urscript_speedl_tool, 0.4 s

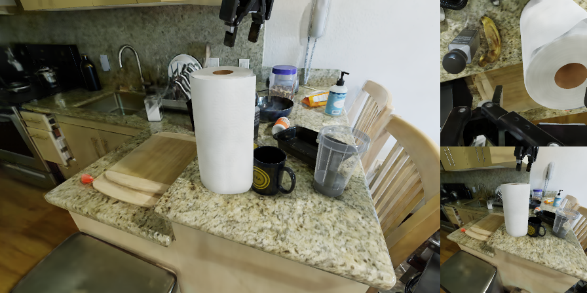R 44 51 503, -20 97 16, -61 0 -79, 88. Camera 384, -1 52 85, 100 3 0

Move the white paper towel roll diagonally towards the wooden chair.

speedl(in_tool([-0.001, 0.000, 0.000, 0.00, 0.00, 0.00]), a=5)
rq_move(0)
